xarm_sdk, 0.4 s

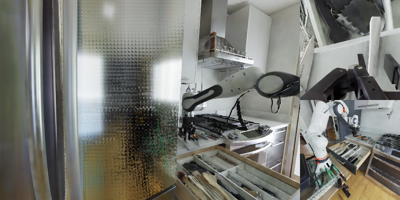R 673 148 61, -7 1 -100, 17 99 0, 31. Camera -46 730 429, 93 -35 -9, -35 -94 3
arm.set_servo_cartesian([673.4, 148.2, 60.7, -179.7, -4.1, 170.4])
arm.set_gripper_position(297)

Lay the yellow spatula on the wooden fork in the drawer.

arm.set_servo_cartesian([725.0, 144.8, 43.3, -179.9, -1.7, 170.2])
arm.set_gripper_position(291)
